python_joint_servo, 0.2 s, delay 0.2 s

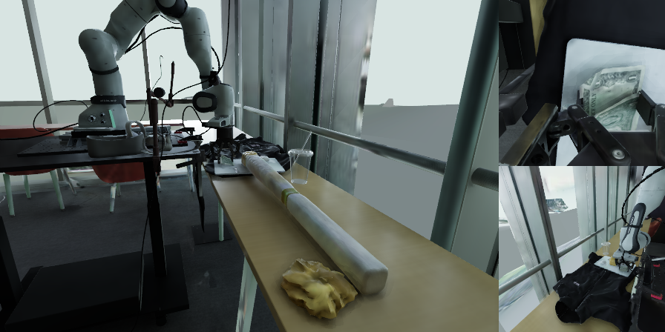R joints -10 46 -2 -128 11 175 67, 471 -118 39, 0 0 -100, 100 2 0, 61. Camera 258 -1316 372, 25 93 -28, 96 -26 0
arm.servo_j([-0.178, 0.811, -0.030, -2.240, 0.184, 3.046, 1.167])
arm.gripper.move(0.061)

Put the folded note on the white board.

arm.servo_j([-0.170, 0.818, -0.040, -2.230, 0.183, 3.047, 1.180])
arm.gripper.move(0.021)
